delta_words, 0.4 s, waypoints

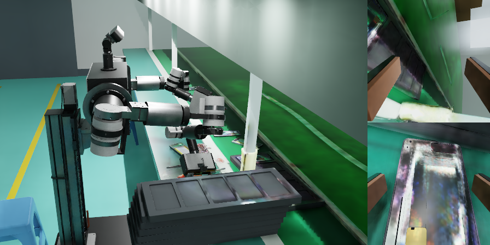R 90 846 1492, 23 61 -76, -91 -13 -38, 74. L 190 628 1858, 89 34 -31, 26 -93 -27, 55. Camera 878, 0 34 94, 100 0 0

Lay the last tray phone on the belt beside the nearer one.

R down 3 tipaway 0 open 1 L right 0 tipaway 0 open 1
